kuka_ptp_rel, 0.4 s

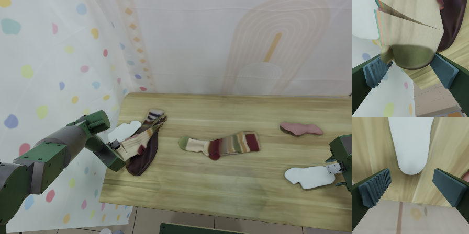R joints 48 92 -78 -109 -25 -32 110, 407 -403 68, 2 -12 -99, 98 21 0, 71. L joints 134 -105 -76 -104 146 39 64, 391 357 60, 0 0 -100, -58 -81 0, 66. Camera 221 16 817, 42 15 -89, 11 -99 -12

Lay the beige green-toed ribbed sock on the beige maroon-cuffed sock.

R: GRIP(70.2)
L: PTP_REL {A1 -8.93, A2 0.81, A3 -0.95, A4 12.64, A5 0.60, A6 15.85, A7 3.25}
L: GRIP(62.1)
